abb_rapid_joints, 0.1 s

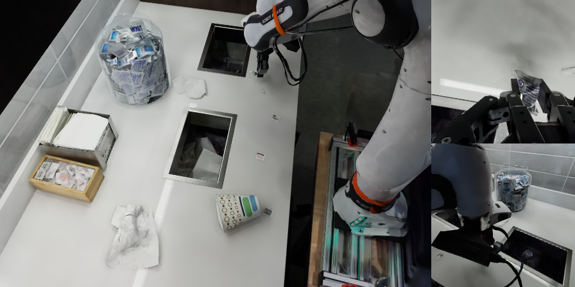R joints -41 14 -6 -128 4 144 -65, 377 -401 41, 1 -2 -100, -25 97 -2, 25. Camera 320 493 905, 13 -53 -84, -97 -24 0
MoveAbsJ [-40.9,13.6,-5.7,-128.0,4.1,143.7,-64.6], vmax, fine, tool0;
g_MoveTo 25.4;

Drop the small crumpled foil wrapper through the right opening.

MoveAbsJ [-40.2,20.0,-5.8,-116.4,4.3,137.4,-60.0], vmax, fine, tool0;
g_MoveTo 14.1;
